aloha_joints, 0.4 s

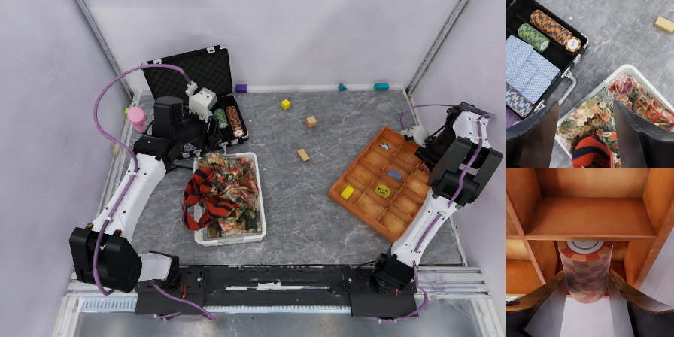R joints -31 130 107 -69 0 -79, 351 -550 47, -2 1 -100, 75 -66 -2, 39. L joints -12 76 67 -24 19 12, 369 179 248, 71 -49 -52, -57 -82 0, 52. Camera -155 38 960, 49 3 -87, 1 -100 -2
[-0.206, 1.326, 1.170, -0.418, 0.334, 0.213, 0.62, -0.535, 2.265, 1.871, -1.199, 0.003, -1.374, 0.46]

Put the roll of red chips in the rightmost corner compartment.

[-0.206, 1.326, 1.170, -0.418, 0.334, 0.213, 0.63, -0.540, 2.269, 1.810, -1.119, -0.001, -1.373, 0.24]
